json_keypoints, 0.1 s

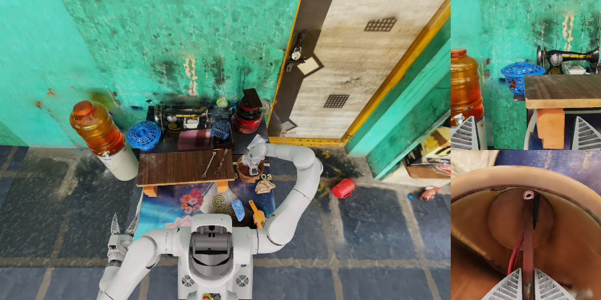R 561 -202 108, 30 4 -95, -11 99 1, 11. L 203 467 197, 98 3 -21, 3 -100 0, 108. Camera -163 -19 1507, 51 -3 -86, -1 -100 3
{"right": {"points": [524.7, -207.3, 222.0, 562.3, -217.7, 107.5, 558.8, -187.0, 107.7]}, "left": {"points": [85.3, 462.9, 222.5, 204.7, 403.0, 197.1, 200.5, 530.7, 197.5]}}

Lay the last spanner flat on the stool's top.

{"right": {"points": [525.6, -206.4, 223.4, 562.8, -211.4, 108.9, 560.5, -191.5, 109.1]}, "left": {"points": [85.3, 462.9, 222.5, 204.7, 401.8, 197.0, 200.4, 531.8, 197.4]}}
